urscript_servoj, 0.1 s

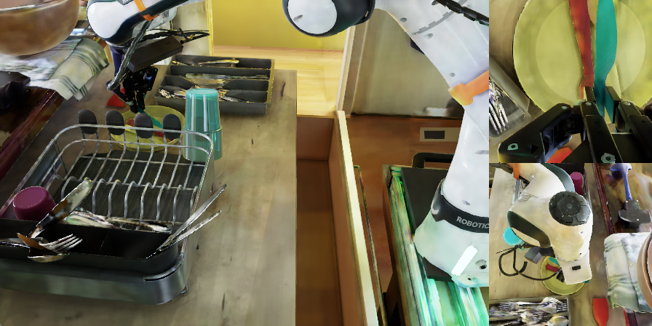R joints -8 48 -19 -73 17 119 6, 699 -273 68, 0 0 -100, 58 81 1, 14. Camera 339 601 636, 9 -77 -63, -99 -11 0
servoj([-0.1438, 0.8314, -0.3344, -1.2726, 0.2907, 2.0812, 0.0984])
rq_move(212)

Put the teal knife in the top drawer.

servoj([-0.1414, 0.8316, -0.3364, -1.2752, 0.2897, 2.0834, 0.0991])
rq_move(255)
